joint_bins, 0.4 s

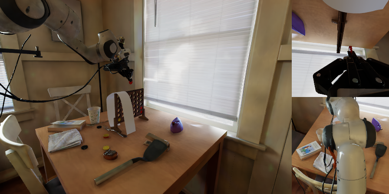R joints 24 37 -6 -77 -10 148 19, 817 272 316, 56 5 -83, -14 99 -3, 6. Camera 184 -509 429, 69 69 -23, 70 -71 0

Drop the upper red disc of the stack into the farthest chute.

128 145 119 142 122 147 144 0
